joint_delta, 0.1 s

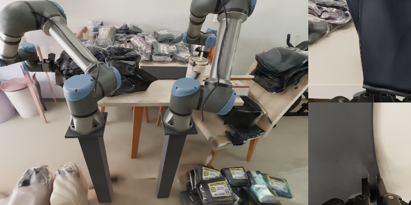R joints -107 -121 -97 -53 96 -18, 559 -506 34, 0 10 -99, 0 -99 -10, 9. L joints -37 -145 -75 -128 39 179, 574 419 35, 25 -96 -13, -96 -23 -15, 1. Camera -574 0 574, 79 -12 -60, -10 -99 7

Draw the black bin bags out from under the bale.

R485490515493499486491 L500502501494500500499
